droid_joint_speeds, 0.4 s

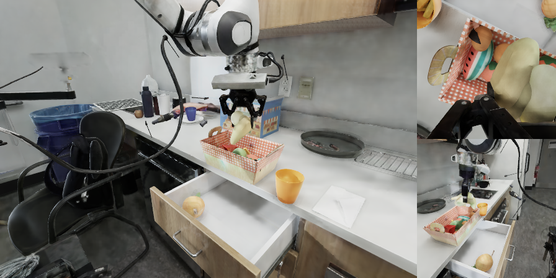R joints -9 17 13 -101 -1 128 -22, 679 41 390, 16 6 -98, -44 90 -1, 55. Camera 163 -341 587, 64 68 -36, 72 -69 -2

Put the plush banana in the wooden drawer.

[0.03, -0.27, 0.00, -0.45, -0.01, 0.06, 0.32, 0.83]
